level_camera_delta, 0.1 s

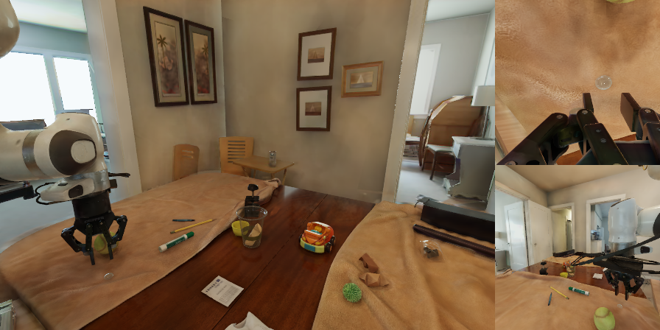R -365 377 517, 6 99 -10, 85 0 52, 34. Camera 445, 0 27 96, 100 1 0

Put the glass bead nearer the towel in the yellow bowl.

R506529502498500498501
